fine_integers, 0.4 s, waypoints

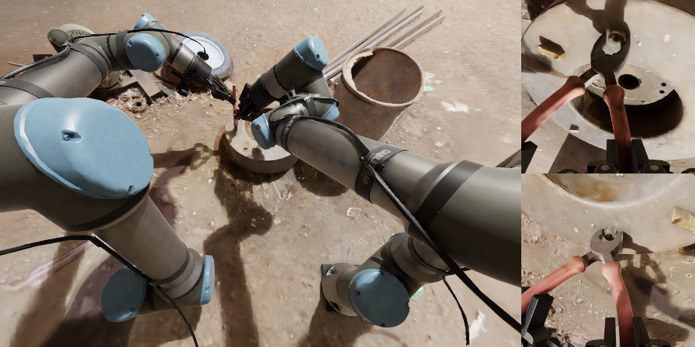R 533 59 256, 11 65 -75, -96 -14 -26, 16. L 620 89 240, -10 -67 -73, 94 18 -30, 14. Camera 70 -37 747, 43 3 -90, 1 -100 -2
53267,5857,25599,-19409,15352,4454,1581,61955,8909,24022,15707,21308,-9188,1388

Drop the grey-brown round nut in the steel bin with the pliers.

53775,5898,25732,-19502,15622,4799,1624,61698,8895,24145,15902,21053,-8790,0
